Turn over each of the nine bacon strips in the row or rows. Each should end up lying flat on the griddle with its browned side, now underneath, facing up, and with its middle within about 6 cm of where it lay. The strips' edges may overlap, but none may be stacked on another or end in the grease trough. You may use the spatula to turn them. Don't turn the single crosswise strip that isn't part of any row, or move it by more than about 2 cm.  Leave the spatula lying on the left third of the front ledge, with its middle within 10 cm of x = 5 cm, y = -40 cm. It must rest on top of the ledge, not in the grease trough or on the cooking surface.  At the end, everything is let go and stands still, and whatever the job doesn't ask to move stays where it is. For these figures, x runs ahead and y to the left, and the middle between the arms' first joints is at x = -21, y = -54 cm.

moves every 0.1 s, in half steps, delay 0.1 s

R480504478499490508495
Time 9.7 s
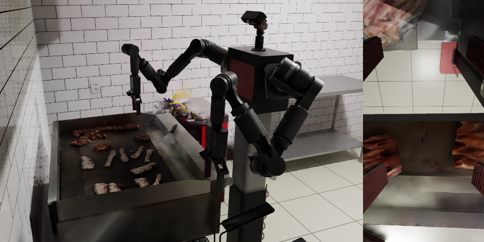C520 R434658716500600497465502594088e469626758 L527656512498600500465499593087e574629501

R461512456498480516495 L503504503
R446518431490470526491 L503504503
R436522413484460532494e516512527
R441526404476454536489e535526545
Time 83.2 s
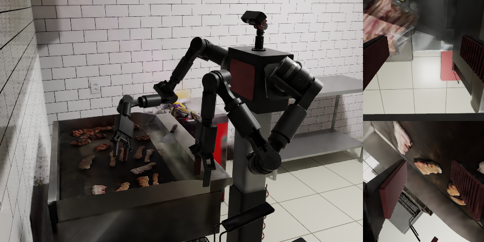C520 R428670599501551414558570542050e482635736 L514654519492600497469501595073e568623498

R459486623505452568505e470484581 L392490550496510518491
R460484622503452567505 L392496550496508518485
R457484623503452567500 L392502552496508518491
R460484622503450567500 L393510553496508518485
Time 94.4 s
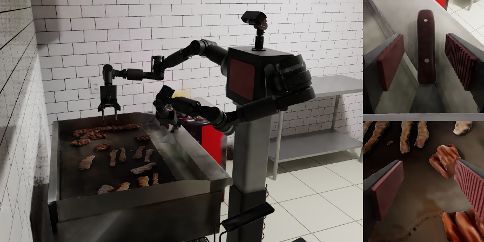C520 R400658687513564424402500483058e464611779 L489671696517559579598500479047e535611572

L499520497
L498512499
L500506500500500500492
L499504497500500500492
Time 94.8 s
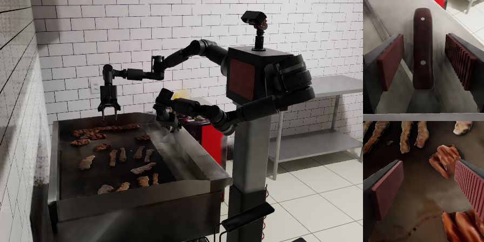C520 R400658687513564424402500483058e464611779 L489672696517558579598500479046e534610573

L499504497497500501484
L499504497497500501484
L499504497499500502484
L499504497500500500484
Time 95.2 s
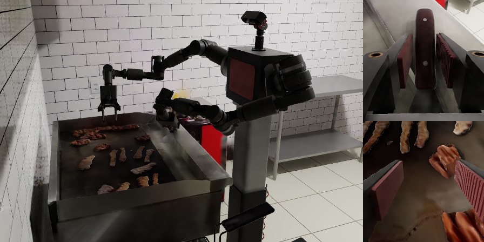C520 R400658687513564424402500483058e464611779 L488672696516559579598500480025e534610573

L501506498500500500486
L499506497497500501492
L499504497497500501492
L499504497500500500492
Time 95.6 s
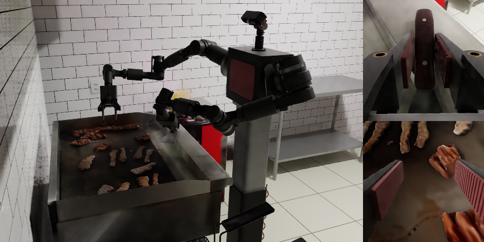C520 R400658687513564424402500483058e464611779 L488672696516559579598500480023e534610573

L499506496
L499506497
L499506497
L499504497
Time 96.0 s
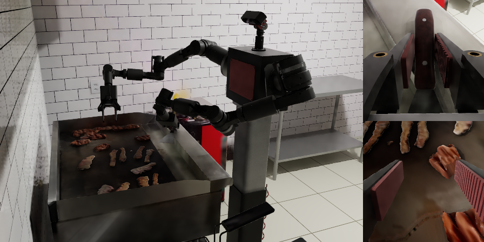C520 R400658687513564424402500483058e464611779 L488672696517558580598500480023e534610573

L499504496
L499506497
L501506498
L499504497
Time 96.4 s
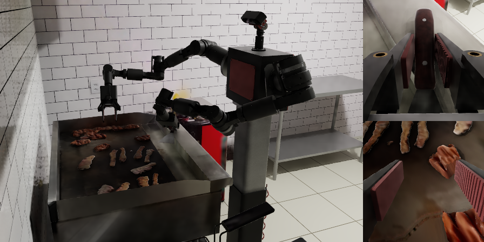C520 R400658687513564424402500483058e464611779 L488672696517558580598500480023e534611573

L499506497
L499500497
L499492496
L509478476497496501490
L518462456500492500490
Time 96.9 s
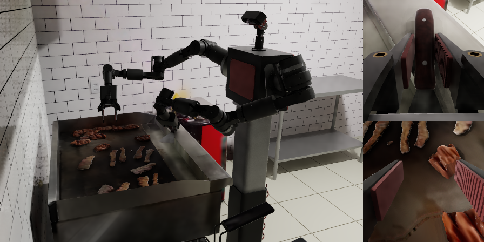C520 R400658687513564424402500483058e464611779 L489671696516559579598500480023e535611569

L530472419501488503490e511536359
L537486392499482502490e530540336
L544498380499480504490
L543498382499480504490
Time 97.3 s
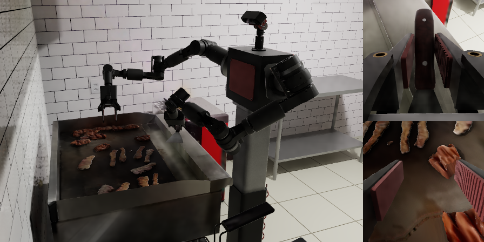C520 R400658687513564424402500483058e464611779 L496665679507559580600499492023e539619543

L546502380499480502490
L543504382499478502490
L545506382500478500490e607530394
L546506380500480500490e618524405
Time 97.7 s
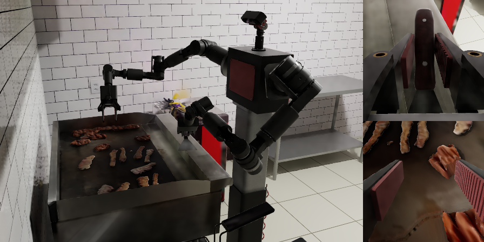C520 R400658687513564424402500483058e464611779 L505665656494559581600500508022e555625516

L545510382500478500490
L546514385500478500490
L546520385498478499490
L546522385498478499490
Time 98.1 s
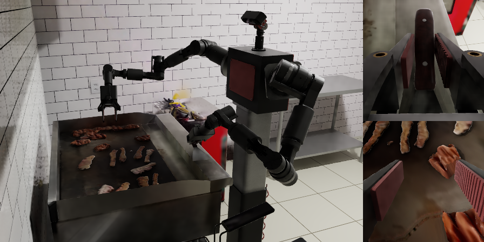C520 R400658687513564424402500483058e464611779 L514666632481558579597500523022e581627498

L536530413498484499490e623486462
L526536439499488497490e593496485
L514526473501494498490
L505518491
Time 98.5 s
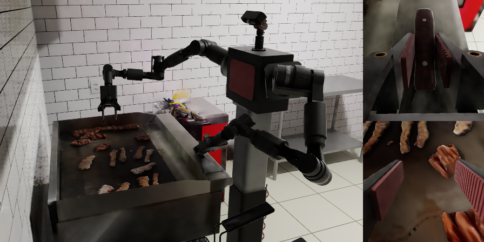C520 R400658687513564424402500483058e464611779 L520672615472559576594501534022e602624490

L501510498
L501508498
L503506499500500500524
L503506499498500499524
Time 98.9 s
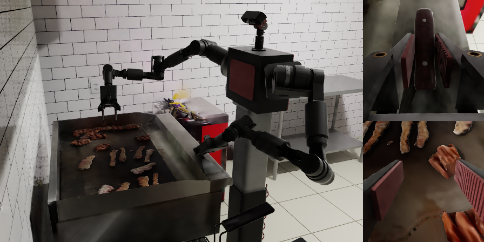C520 R400658687513564424402500483058e464611779 L520672615472558576594501534024e604624490

L503506499498500499520
L504506499500500500507
L504506499
L504506499
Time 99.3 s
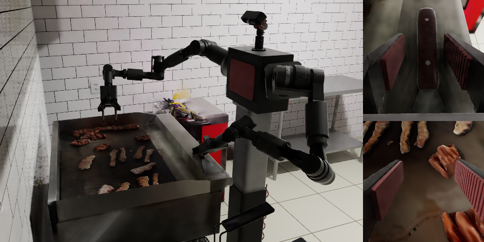C520 R400658687513564424402500483058e464611779 L519672615471558576594502535043e605624490

L504506499
L504506499
L504506499
L504506499
L504506499
L504504499
L504506499
L504506499
L504506499
L504492499
L504476499
L472454500500504500500
L438434507505504498500
